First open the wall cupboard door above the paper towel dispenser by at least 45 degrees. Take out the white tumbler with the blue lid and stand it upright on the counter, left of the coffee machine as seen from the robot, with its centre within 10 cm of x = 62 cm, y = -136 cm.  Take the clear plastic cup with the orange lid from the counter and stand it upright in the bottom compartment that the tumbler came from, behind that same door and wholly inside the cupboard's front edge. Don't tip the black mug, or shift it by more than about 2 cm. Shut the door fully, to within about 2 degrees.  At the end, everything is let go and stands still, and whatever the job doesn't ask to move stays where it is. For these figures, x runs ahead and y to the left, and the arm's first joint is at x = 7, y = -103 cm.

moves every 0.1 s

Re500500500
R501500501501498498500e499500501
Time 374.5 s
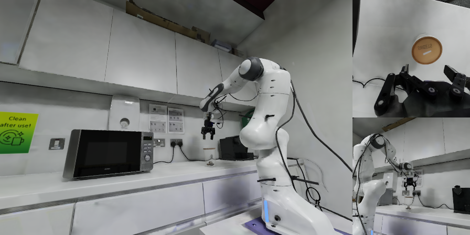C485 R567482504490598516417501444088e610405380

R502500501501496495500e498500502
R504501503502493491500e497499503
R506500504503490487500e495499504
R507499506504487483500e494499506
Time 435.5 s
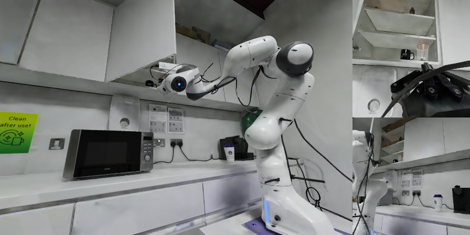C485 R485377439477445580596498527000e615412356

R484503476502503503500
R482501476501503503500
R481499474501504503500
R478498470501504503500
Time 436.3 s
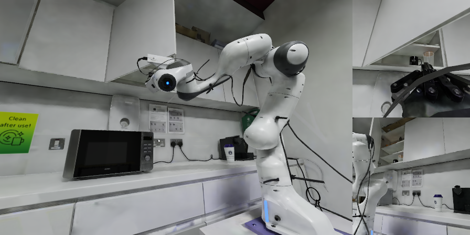C485 R474378417478438575596499528000e608411356

R481498477499506500500
R480498477498506501500
R479498476498506501500
R476498472498506501500
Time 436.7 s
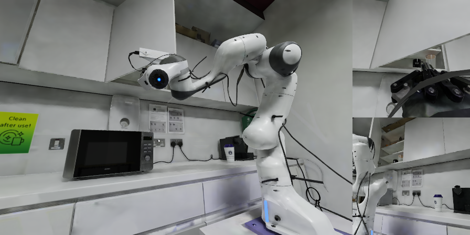C485 R468379406479436574596500527000e601410358

R479498479498506500500
R479492479499506500500
R478485479499506500500
R477482476499505500500
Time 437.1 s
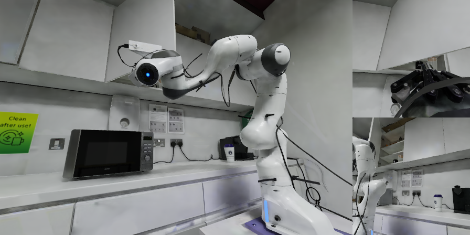C485 R462378395481434573597499525000e594409362

R485464489498505500500
R494447502497505501500
R507449524497505501500
R513460538496504500500
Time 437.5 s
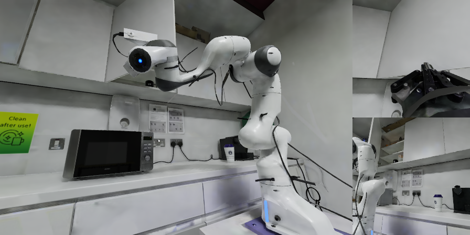C485 R461367394484434573597501523000e590408366

R513476540497503498500
R514489541498502497500
R518497540499503498500
R523502541
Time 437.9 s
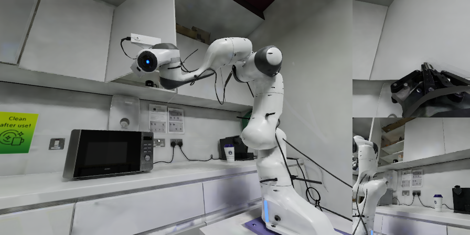C485 R463362405482435574597500523000e594407367

R527503546499503500500
R528503551
R527503550
R525503550
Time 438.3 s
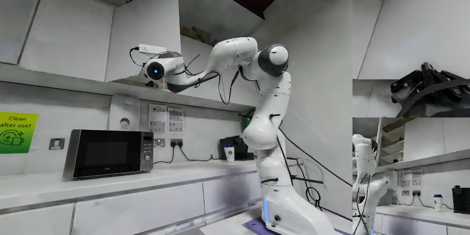C485 R468362420483435574598499522000e599408364

R522503548
R519503545
R516502545
R513501545
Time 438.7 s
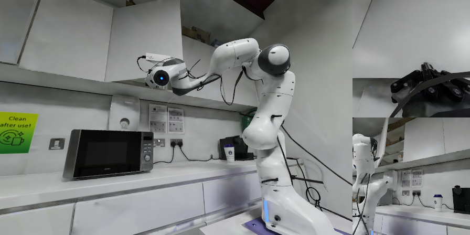C485 R473362434484436575598500521000e602408364

R510500545
R507500547
R504500548
R502500549
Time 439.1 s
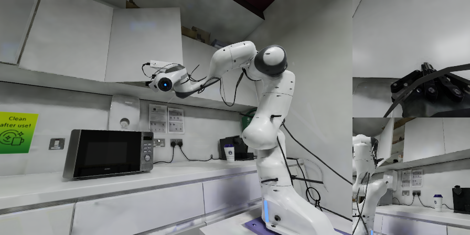C485 R476363448484436575598500521000e601407366

R498500550
R496499551
R494498551
R491496552
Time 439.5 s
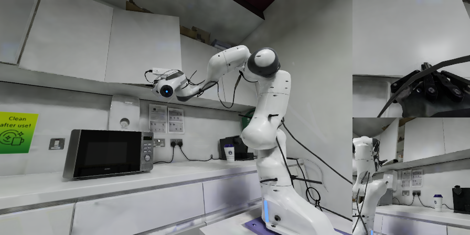C485 R476364461484435575598499521000e599406371

R488494552
R487494550
R488494539
R488494534
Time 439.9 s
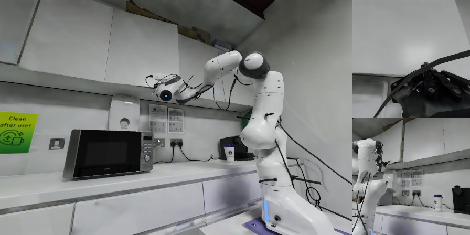C485 R474364473484435575598499521000e595405377

R489493529
R490493527
R492493526
R493494524
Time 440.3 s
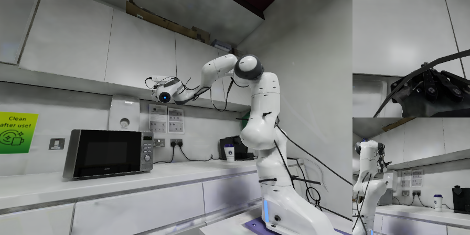C485 R472364480484436575598499521000e592405383

R494494521
R495494519
R495493517
R496493517
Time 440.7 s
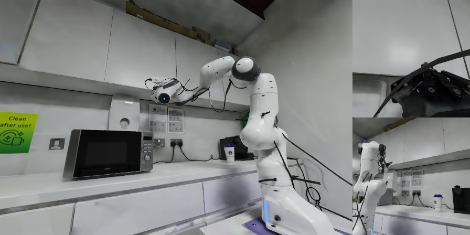C485 R471364483484436575598499521000e590405386

R496494516
R497494514
R498494512
R499494509
